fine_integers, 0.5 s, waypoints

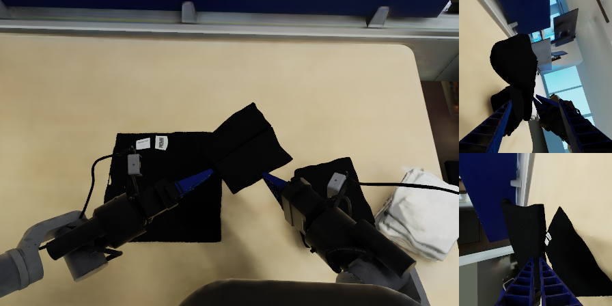R 397 -56 199, 76 53 -37, -30 -22 -93, 10. L 391 72 218, 58 -82 1, -23 -15 96, 71. Camera 137 14 889, 41 2 -91, 4 -100 0
39675,-5628,19948,-17798,9260,-6343,992,39125,7156,21757,15853,2720,6999,7117

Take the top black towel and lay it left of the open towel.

39670,-5621,19936,-17800,9262,-6348,0,40805,5005,21489,15862,2706,7019,6150
